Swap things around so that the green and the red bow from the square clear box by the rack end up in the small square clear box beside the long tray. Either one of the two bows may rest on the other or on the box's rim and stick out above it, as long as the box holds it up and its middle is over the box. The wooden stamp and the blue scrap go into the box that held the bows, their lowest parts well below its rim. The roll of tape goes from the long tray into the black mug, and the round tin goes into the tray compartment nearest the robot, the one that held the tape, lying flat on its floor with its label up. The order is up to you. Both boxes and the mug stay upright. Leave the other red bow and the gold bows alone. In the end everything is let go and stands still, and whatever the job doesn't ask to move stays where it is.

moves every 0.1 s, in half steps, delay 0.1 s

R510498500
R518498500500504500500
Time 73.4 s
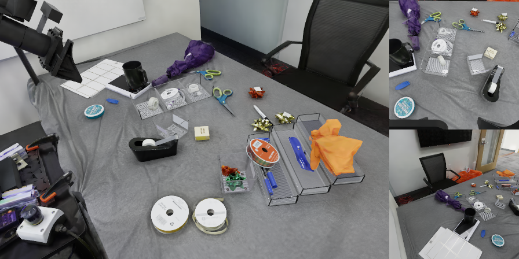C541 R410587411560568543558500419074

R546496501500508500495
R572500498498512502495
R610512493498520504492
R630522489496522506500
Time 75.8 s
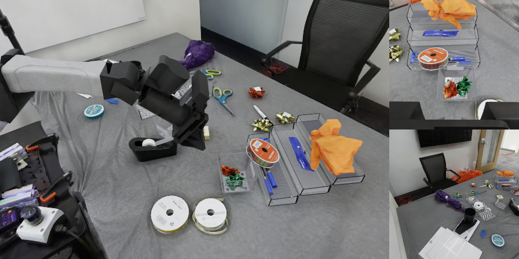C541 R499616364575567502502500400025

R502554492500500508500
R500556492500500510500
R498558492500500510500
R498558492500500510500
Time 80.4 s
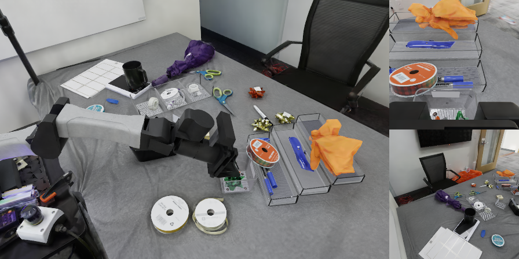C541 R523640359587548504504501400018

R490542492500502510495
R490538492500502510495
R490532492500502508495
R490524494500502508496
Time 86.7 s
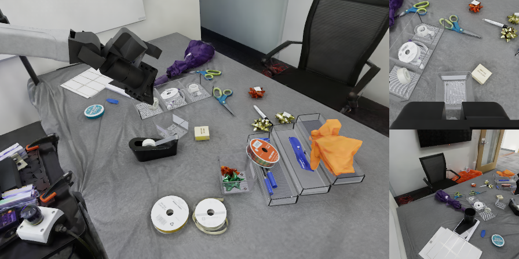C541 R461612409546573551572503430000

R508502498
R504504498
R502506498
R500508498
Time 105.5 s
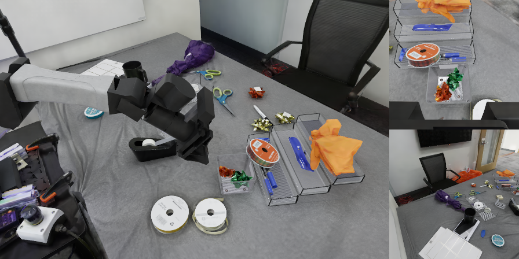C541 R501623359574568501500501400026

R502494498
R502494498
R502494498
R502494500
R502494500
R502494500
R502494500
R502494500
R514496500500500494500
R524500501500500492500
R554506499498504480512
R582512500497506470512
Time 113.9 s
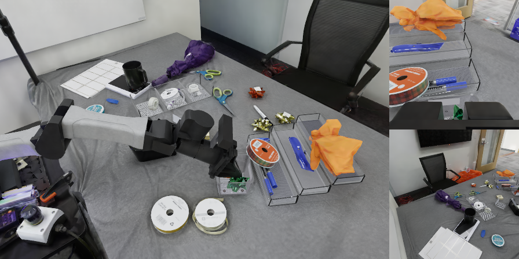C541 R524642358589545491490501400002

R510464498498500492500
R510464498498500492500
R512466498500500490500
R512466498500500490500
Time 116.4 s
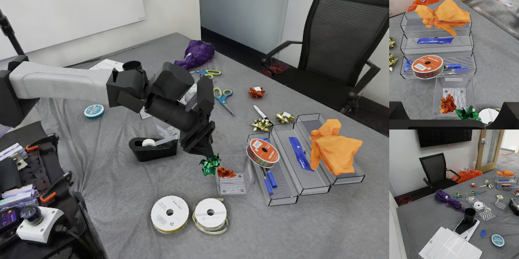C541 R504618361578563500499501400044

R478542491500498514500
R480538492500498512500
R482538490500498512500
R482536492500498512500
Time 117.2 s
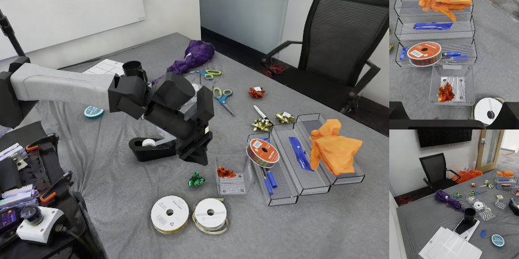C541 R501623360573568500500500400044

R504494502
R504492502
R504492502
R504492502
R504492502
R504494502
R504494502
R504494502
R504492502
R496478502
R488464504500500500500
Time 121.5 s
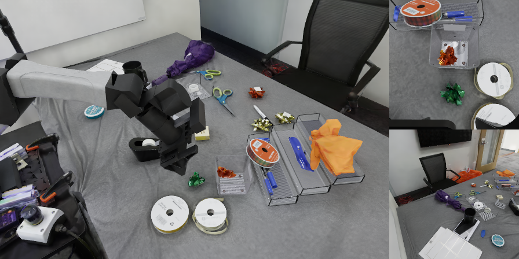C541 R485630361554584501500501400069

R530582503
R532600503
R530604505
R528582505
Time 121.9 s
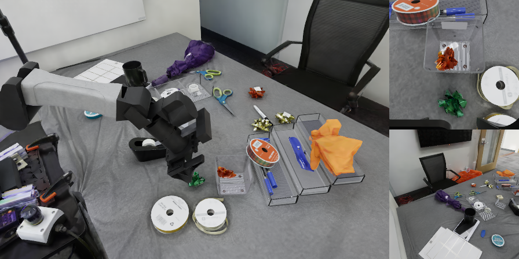C541 R489640361554584501500501400071

R530556505
R528532505
R524522505
R514516504
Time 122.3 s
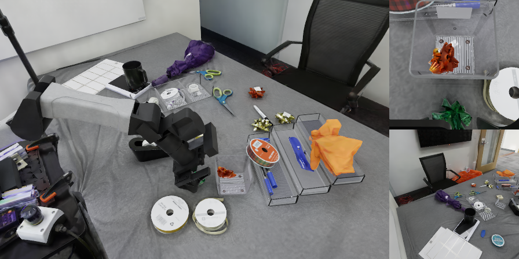C541 R492650361553585501500501400071

R508516504
R502518504500500502495
R500520504500500502495
R496520504500500504494
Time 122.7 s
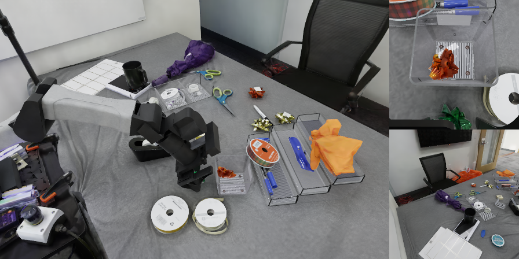C541 R494649361555583501500501400066

R496520504500500504494
R496518504500500504494
R496514504500500504494
R496506502500500502494
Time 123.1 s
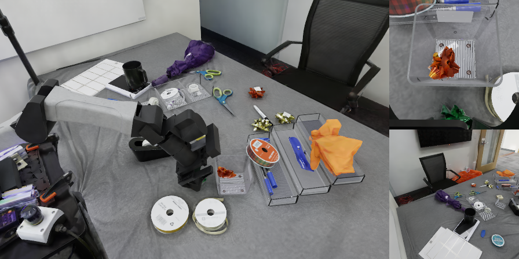C541 R494651361554584501500501400056

R498498500500500500494
R498494500500500500494
R498496500500500500494
R498496498500500500494
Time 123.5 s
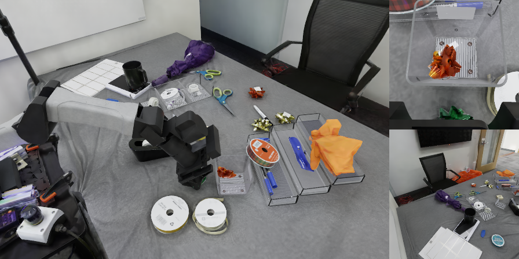C541 R494652362554584501500501400042

R498496500500500500494
R498496500500500500494
R498496500500500500494
R498496498500500500494
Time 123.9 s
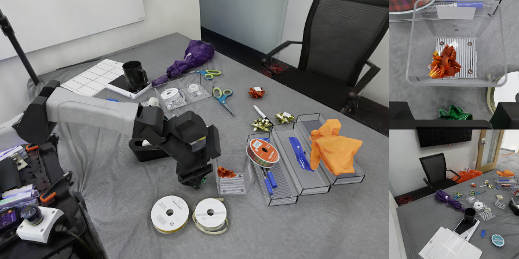C541 R494652362554584501500501400034

R498496500500500500494
R498496500500500500495
R498494500500500500495
R500492500500500500494
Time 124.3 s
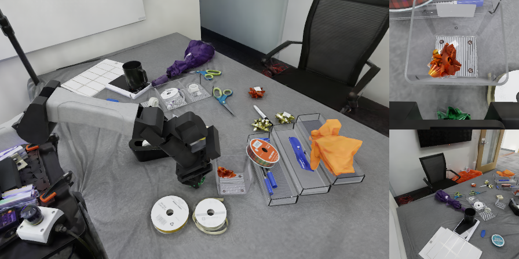C541 R493653362553585501500501400028

R502492500500500500495
R502492500500500498495
R502492500500500498507
R502492500
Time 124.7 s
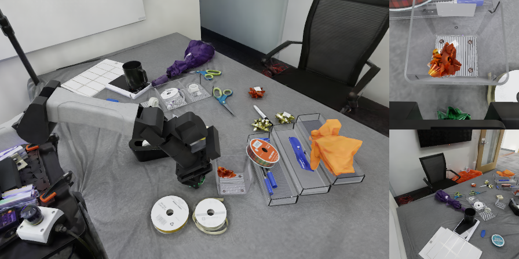C541 R493653362553585501500501400028

R502492500
R502492500
R502492500
R502492500
R502492500
R502492500
R502492500
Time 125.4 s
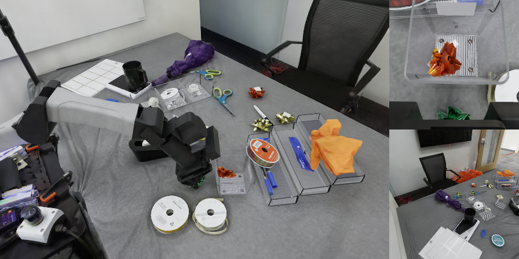C541 R493653362553585501500501400028

R504492500
R504494500
R506494498
R506494500
R516444500500500490500
R526394501500500480500
R530348501501498472500
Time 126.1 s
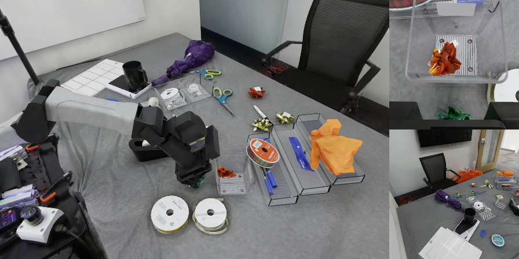C541 R493652362554584501500501400028

R532318501501498466500
R513322528499488470500
R491348554499476478500
R462402593496458494500
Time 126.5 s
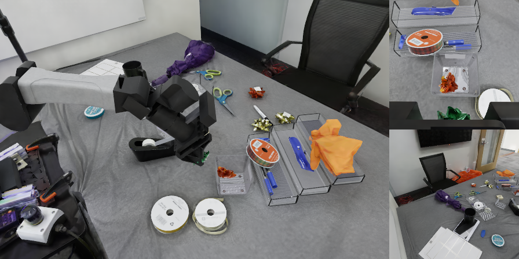C541 R498628362566575501500501400028

R437452625494444508500
R415498642492434518500
R397526644489428526500
R385532633489426528500
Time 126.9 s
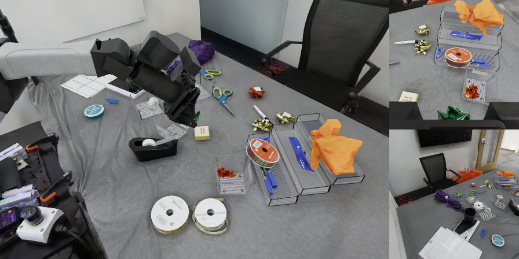C541 R492608381571569515524497403028

R387520621489426524500
R394512602492434520500
R398508588494440518500
R412518568496448518500
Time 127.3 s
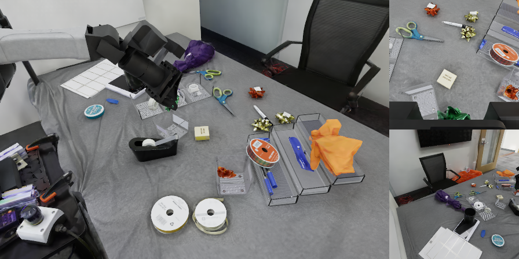C541 R477608400557575533554496416028

R423530552496456518500
R439554533495466522500
R449574521493474524500
R464564511495482522500
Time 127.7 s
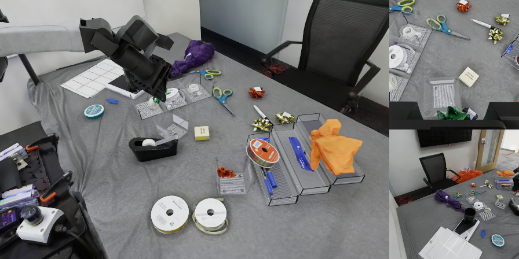C541 R468609408547578542569497428028

R472554507496488518500
R478548505498490516500
R478548503498492516500
R478548503498492516500
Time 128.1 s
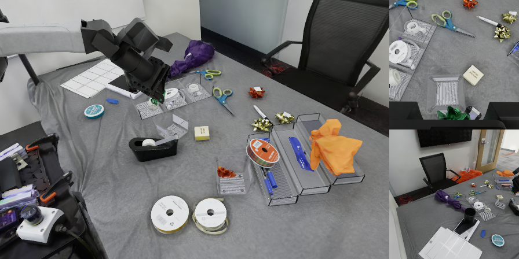C541 R467610409545579542571498430028

R480546504498492516500
R482542504498492514500
R488538504498494512500
R492534502498498510500
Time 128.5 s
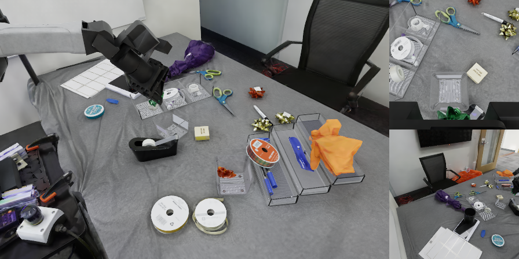C541 R465612409541580544573500432028

R496528502498500508500
R500514500
hold
R506492500
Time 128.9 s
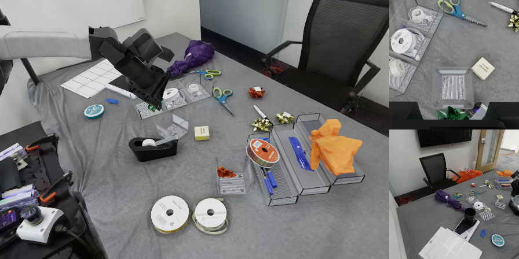C541 R463617409536583543574503432027

R506490500
R506490500
R506490500
R506490500
R506490500
R506492500
R506492500
R506492500
R510494504
R514498508
R524512521
R527532531498500504500
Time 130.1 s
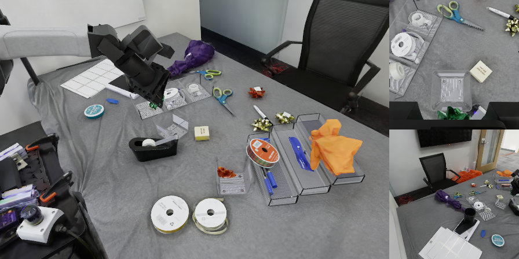C541 R465614410539581544574501432027

R529558541494500508500
R527574547492502512500
R517592538492504514500
R513602528492504514500
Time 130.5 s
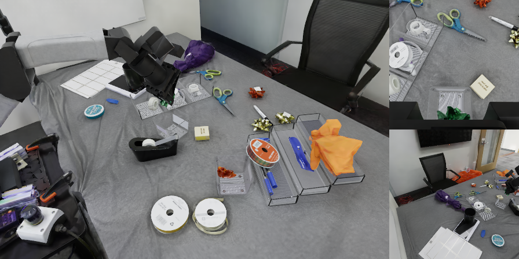C541 R473620419539580545575501434027

R502608508492506512500
R502608498494506508500
R500596492496506502500
R502590494498506498500
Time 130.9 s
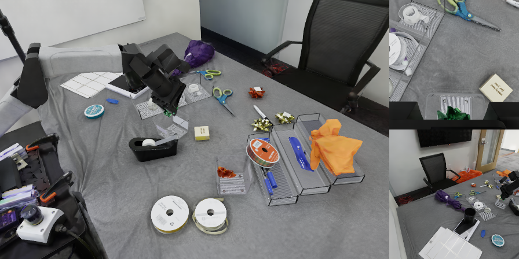C541 R472635422533584543575504434027

R508572496498504496500
R514550498500504492500
R520534500500504490500
R510542498500504494500
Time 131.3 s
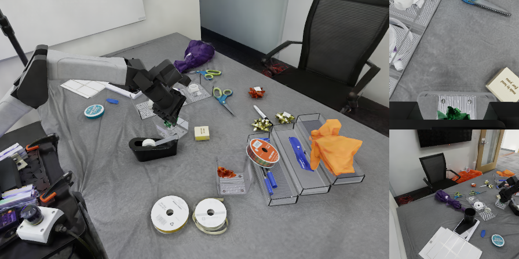C541 R472644421533584543575504434027

R502536496
R500532494
R500526494496504500517
R498526494496504500517
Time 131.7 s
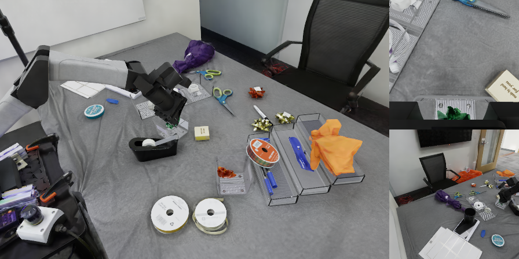C541 R473646422535583543575503434031

R496526492496504502509
R496526494
R494524494
R496520496
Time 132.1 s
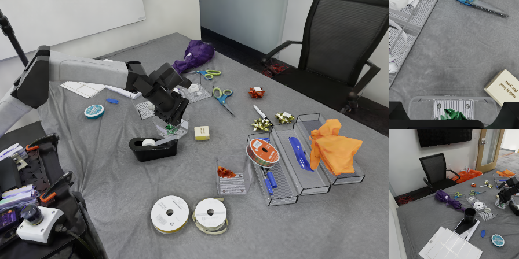C541 R473647421536583542574502433044

R496516498
R494514498
R494512498
R494512500
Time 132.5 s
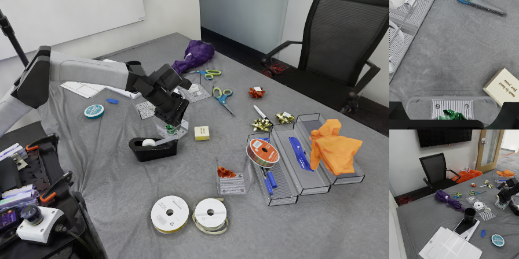C541 R473648421537583541573501432044

R494510498
R494510498
R494510498
R494510498
R494510498
R494510498
R494510498
R494508498
R494508498
R494508498
R496508498
R496508498
R496508498
R496492498500500502506
R496476496500500502506
R496460496500500502517
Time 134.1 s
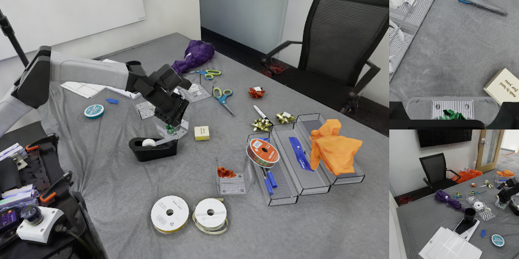C541 R473648421537583541574501432044

R496444496500500502516
R496440496500500502515
R498444498500500500507
R506444500502500496506
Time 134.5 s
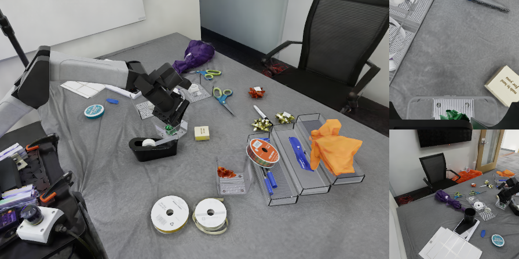C541 R472647420534585540573502432054

R510444502502500494506
R514442504504500492506
R514444504504500492506
R514444504504500490506
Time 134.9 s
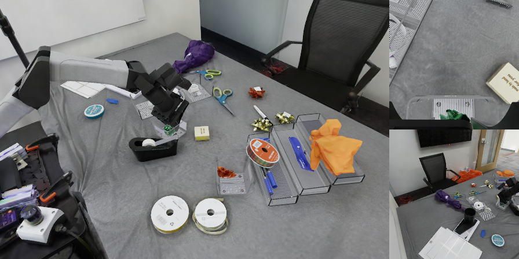C541 R471647420532586539573503432054

R518444504504500490506
R522446507506500488506
R522450509506500486506
R518462506504500488505
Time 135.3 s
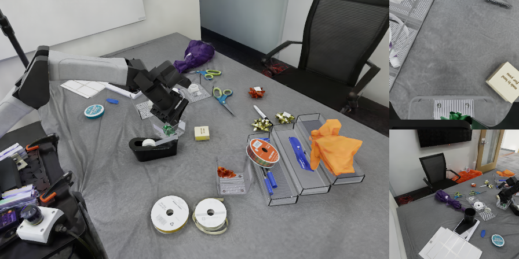C541 R471645420531587539573504432055

R514468506504498490505
R514468504504500490505
R514468506504500490505
R512470506504498490505
R510476504504498492505
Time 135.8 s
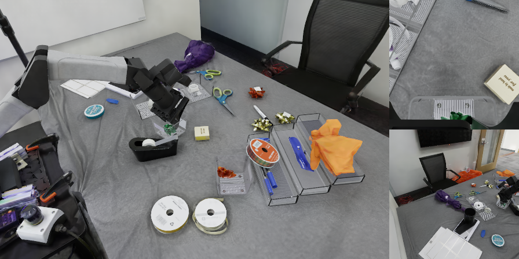C541 R471643420533586540573503432055

R504488502502500496505
R496506502500500502505
R490520500498500506505
R490522496498500506505
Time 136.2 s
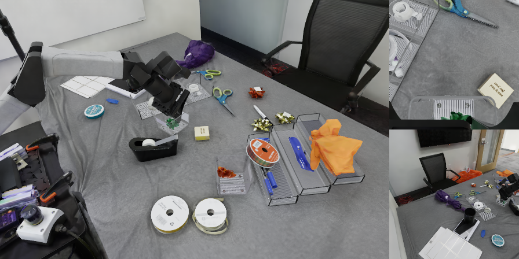C541 R474638421538583542573500432055

R490522496498500506505
R492518496498500506505
R496510500498500504505
R498508500500500502505
